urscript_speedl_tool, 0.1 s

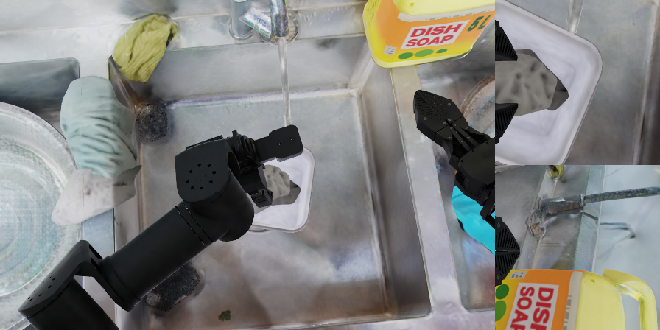R 267 834 345, -49 29 82, 86 0 51, 0. L 27 1094 287, 22 97 12, 26 6 -96, 46. Camera 1229, 0 96 28, 100 0 0

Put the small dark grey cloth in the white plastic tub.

speedl(in_tool([0.000, 0.000, 0.000, 0.00, 0.00, 0.00]), a=5) # right
rq_move(255) # right
speedl(in_tool([-0.009, 0.014, 0.091, -0.02, 0.03, -0.02]), a=5) # left
rq_move(255) # left
